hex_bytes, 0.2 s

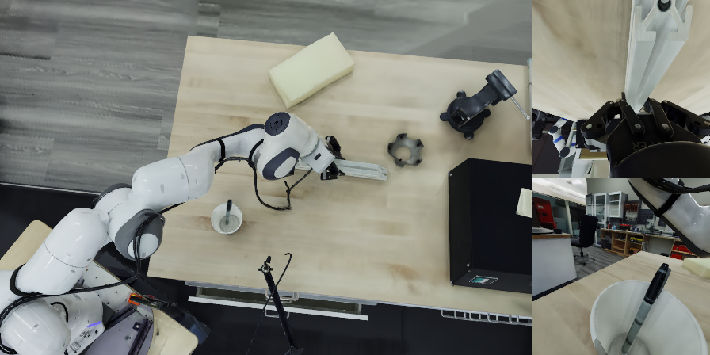R 226 1319 396, 59 81 -9, 15 0 99, 39. Camera 1355, 0 96 26, 100 0 0

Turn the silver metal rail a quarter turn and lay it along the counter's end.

7537F264674F7FE70BFE9
